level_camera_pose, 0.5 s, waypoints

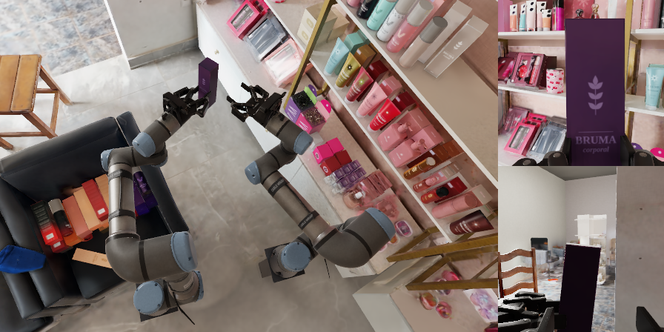R 60 893 659, -77 0 64, 64 0 77, 76. L -52 947 691, 60 3 80, 80 -5 -60, 45. Camera 1520, 11 92 39, 99 -12 0
R515723415423500564564500577076 L487737423560503580580495440045

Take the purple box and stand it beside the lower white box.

R514723415423500563563500577076 L492733426564496577577500436006
